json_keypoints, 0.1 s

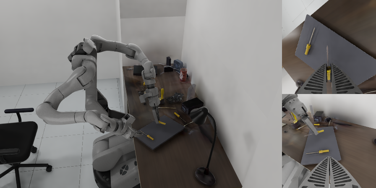R 287 -401 141, 66 35 -67, 47 -88 0, 0. L 431 -228 87, 14 -46 -88, 44 82 -37, 12. Camera 122 -1543 1239, 12 82 -56, 99 -14 0
{"right": {"points": [208.3, -442.8, 221.6, 282.5, -392.4, 141.3, 291.9, -410.1, 141.3]}, "left": {"points": [414.8, -172.3, 192.2, 438.1, -215.1, 81.4, 424.1, -241.1, 93.1]}}

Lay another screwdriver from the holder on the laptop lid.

{"right": {"points": [208.4, -442.7, 221.6, 282.6, -392.2, 141.3, 292.0, -409.9, 141.3]}, "left": {"points": [369.4, -222.2, 175.7, 397.6, -265.1, 66.8, 383.6, -278.8, 70.4]}}
